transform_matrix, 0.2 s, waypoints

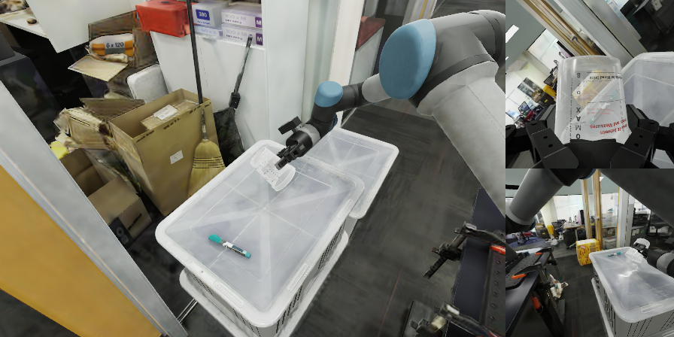R 688 -92 130, 17 98 -10, 68 -18 -71, 78. Camera 363 410 702, 45 -57 -69, -82 -57 -6
matrix: 0.714 0.681 0.165 0.688 -0.052 -0.183 0.982 -0.092 0.699 -0.709 -0.095 0.130; gripper: 0.078

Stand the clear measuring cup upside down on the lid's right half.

matrix: 0.280 0.938 0.206 0.678 0.003 -0.215 0.977 -0.158 0.960 -0.273 -0.063 0.086; gripper: 0.038
